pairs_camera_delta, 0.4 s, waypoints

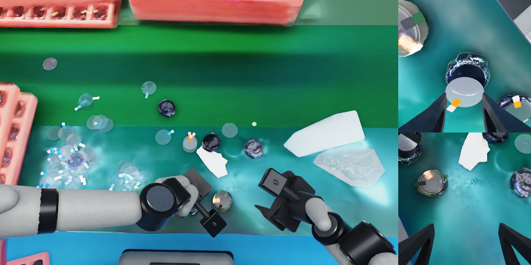R 157 144 704, -51 -5 86, 53 -80 27, 68. L -29 160 749, 0 31 95, -73 65 -21, 37. Camera 794, -2 -32 -95

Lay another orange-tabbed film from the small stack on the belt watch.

R: position x=+0 y=+0 z=+0 rotation rx=-0.1 ry=+0.2 rz=+0.4 grip=+1 | L: position x=+3 y=+9 z=+4 rotation rx=-0.1 ry=+0.7 rz=+0.0 grip=-5
